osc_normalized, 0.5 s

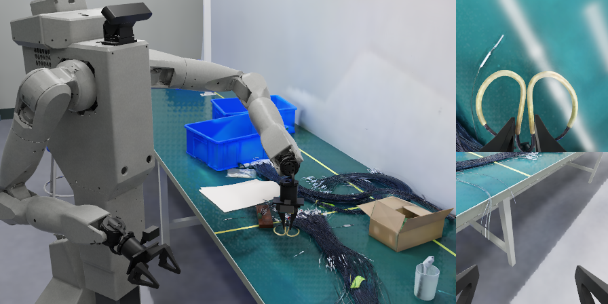R 453 -260 117, 93 -2 -36, -1 -100 3, 89. L 564 247 71, 6 -12 -99, -92 -39 -1, 18. Base. Camera 1238 -1206 915, -50 80 -34, 85 53 0

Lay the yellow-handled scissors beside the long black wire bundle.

[0.000, 0.000, 0.000, 0.000, 0.000, 0.000, -0.98, 0.382, 0.253, 0.026, 0.012, -0.050, 0.139, 1.00, 0.000, 0.000, 0.000]
